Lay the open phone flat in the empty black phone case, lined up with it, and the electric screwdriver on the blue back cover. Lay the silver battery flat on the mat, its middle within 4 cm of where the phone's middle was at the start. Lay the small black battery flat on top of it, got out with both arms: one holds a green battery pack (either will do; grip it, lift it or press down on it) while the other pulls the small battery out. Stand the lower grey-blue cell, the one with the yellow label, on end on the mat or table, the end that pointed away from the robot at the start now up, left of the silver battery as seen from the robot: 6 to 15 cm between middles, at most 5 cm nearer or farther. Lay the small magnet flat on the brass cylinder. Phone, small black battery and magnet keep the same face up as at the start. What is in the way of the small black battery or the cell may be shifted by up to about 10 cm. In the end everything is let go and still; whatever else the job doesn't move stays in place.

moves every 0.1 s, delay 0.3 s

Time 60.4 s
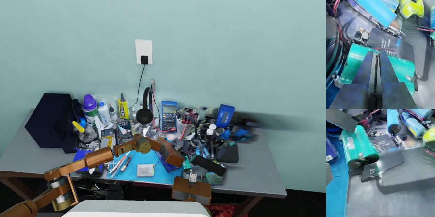C547 R537733360517546587598500481074e589715244 L530733379575566504537463415000e405683330

R500500500500500500466
R500500500500500500484
hold
hold
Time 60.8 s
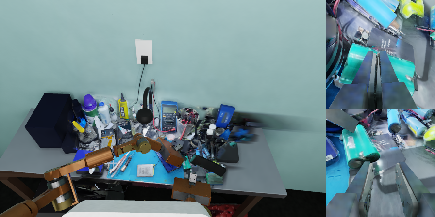C547 R537733360517546587598500481000e589715244 L530733379575566504537463415000e405683330

hold
R505501508503502499500
R509502516506505499500
R510503519507506498500
R510504519507506498500e504502523
R506507512504503499500e508502521
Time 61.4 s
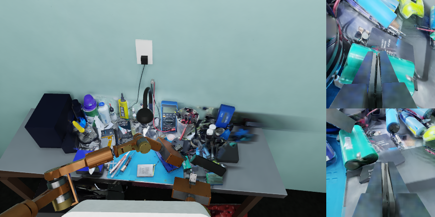C547 R539734363521543588597500477000e589715247 L531733379575566504537463415000e405683330

R503509507
R501508503
R500506501
R500505501e506501509
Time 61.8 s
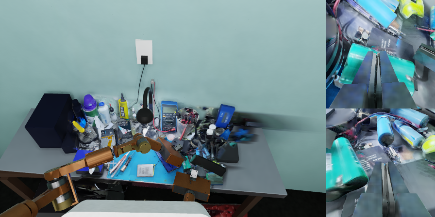C547 R542737368526537589596500472000e590716253 L531733379575566504537463415000e405683330

R500506501e507501510
R500505501
R499503500
R500502492
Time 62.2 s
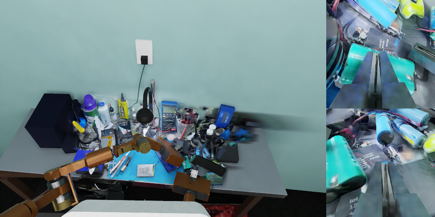C547 R541737370526535590596500472000e591716255 L530733379575566504537463415000e405683330

R500502485
R500503482
R500503482
R500503482e507500494
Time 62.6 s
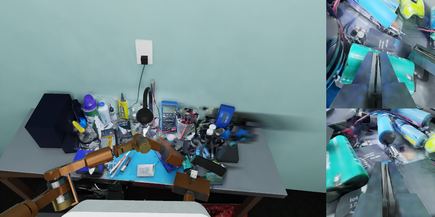C547 R541737368525534590596501473000e592716254 L530733379575566504537463415000e405683330

R501503484e508500497
R500502489
R500503494
R500503498
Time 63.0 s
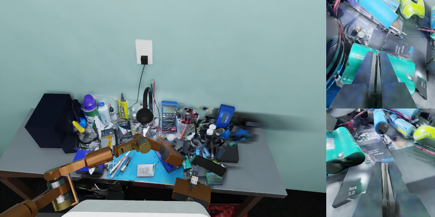C547 R541737361525535590596501473000e593716251 L530733379575566504537463415000e405683330

R501493498
R501484498
R500489499
R500497500
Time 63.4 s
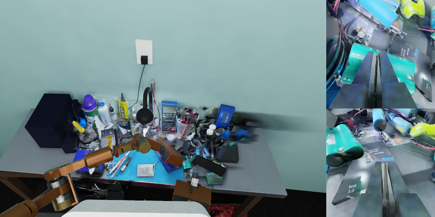C547 R541737359526536590596500473000e594716250 L530733379575566504537463415000e405683330

Re503500504
hold
hold
hold
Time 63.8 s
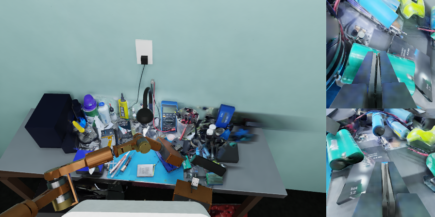C547 R541735358526536590596500472000e594716250 L530733379575566504537463415000e405683330

hold
R499499502497496501540
R498498504495494501540
R498498505496494501540
R498499504496494501529
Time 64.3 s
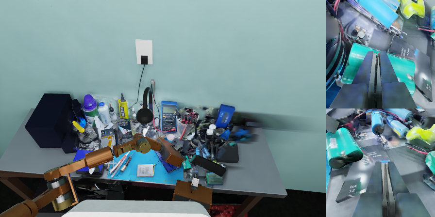C547 R541735358523539589597500475015e596716251 L530733379575566504537463415000e405683330

R499499504496494501517
R498498505496494501500
R499499503497496500500
hold
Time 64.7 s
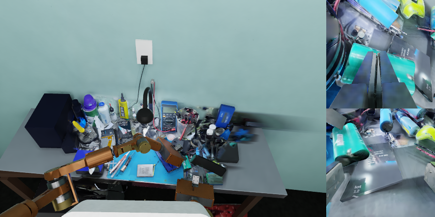C547 R540735360516544589598500482066e599716252 L530733379575566504537463415000e405683330

hold
hold
hold
R498503503500497500500
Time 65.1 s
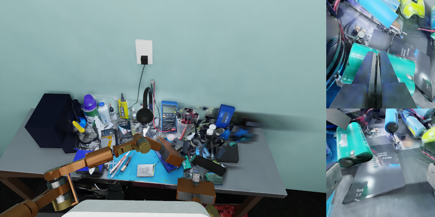C547 R540734361512547588599500487068e602716254 L530733379575566504537463415000e405683330

R497506506500495500500
R497506506500495500500
R498504504500496500500
R499504502
R500505501
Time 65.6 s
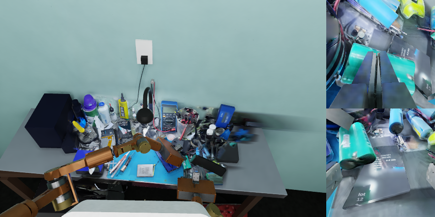C547 R539735363507546588600500492068e605716255 L530733379575566504537463415000e405683330

R500505501
R500505501
R500505501
R500503501
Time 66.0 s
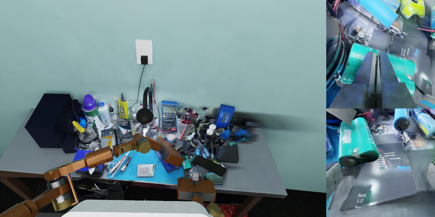C547 R539737364505547588600500494068e606716256 L530733379575566504537463415000e405683330

hold
hold
hold
hold
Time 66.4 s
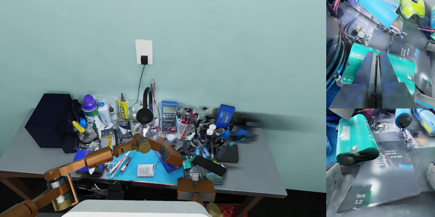C547 R539738364505546589600500494068e606716256 L530733379575566504537463415000e405683330

R500501499500500500462
R500500499500500500462
R500500500500500500480
R499500500500500500483
R500500500500500500483
R500500500500500500483
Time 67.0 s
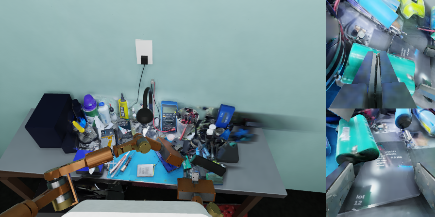C547 R539738364505546589600500494047e606716256 L530733379575566504537463415000e405683330

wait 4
R501499494
R502498488
R503498485
R502499485
R502499485
R502498486 Le498495505
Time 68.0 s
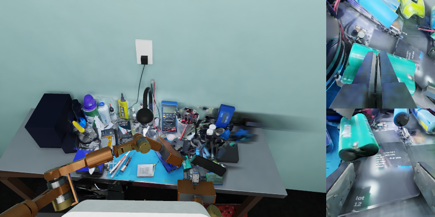C547 R539738361505546589600500494046e607716254 L530733379575566504537463415000e405683330

R493486487 L495487499e490493509
R484475488500500500494 L489473499
R474480493500498500500 L482474498504501501500
R467490496500496500500e476502499 L479479495508503501500
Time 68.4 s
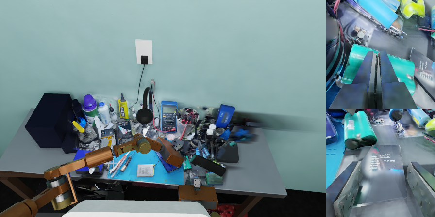C547 R539737355506546588600500494034e607715250 L530733379575566504537463415000e403682331

R500500500500500500500 L500500500500500500500
R500500500500500500500 L500500500500500500500
R495499500 L497493499
R493499500 L497495501
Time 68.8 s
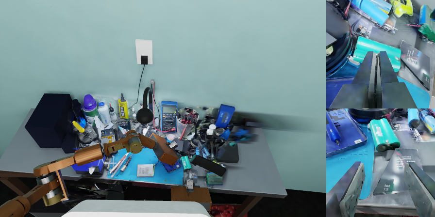C547 R530731352502547588600501497030e600716249 L523727379573568506537467413000e395681334

hold
L501498500
L501498500
R506501504500506500536 L488491498506502500500
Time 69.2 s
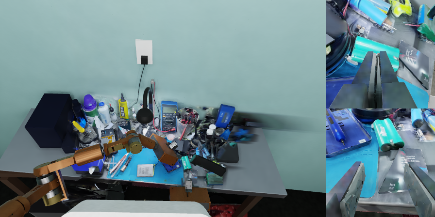C547 R529731352502547588600500497030e599716248 L523725377574567506536468412000e394681334

R512504509500511500536 L475485496511505501500
R509504508500510500517 L475487496510504502500
R509504508501510501500 L475487496510504502500
R511504509501512501500 L472485495512505502500
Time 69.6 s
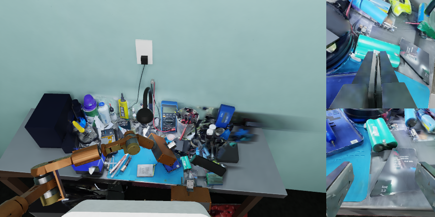C547 R532732354510547588599499489066e597716249 L518722377574567509533475409000e389681334

R509504507500510500500e489500513 L475488497510504501500
R506505506500506500500e497501515 L474489497509504501500
R505506507500504500500 L469488496509504502500
R505506505500503500500 L473490497507504501500
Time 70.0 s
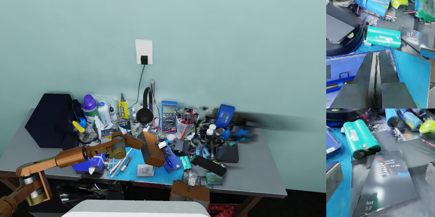C547 R536734357523547586597501474066e591716250 L508717375573567514528490405000e377681333

R502505503 L472493497503504501500e475499494
R501505502e505501510 L467493497501503501500e472497494
R501506502e507501512 L466493497500503501500
R501505502 L466494497500503501500
